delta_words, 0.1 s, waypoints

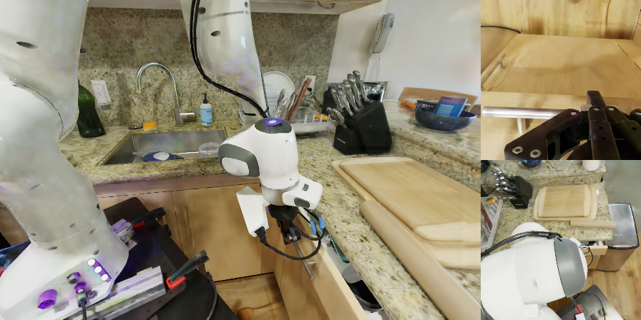R 130 451 383, 20 98 4, -21 0 98, 0. Camera 368, 0 46 89, 100 0 0

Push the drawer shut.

R right 52 down 7 away 6 tipaway 1 tipright 4 open 1
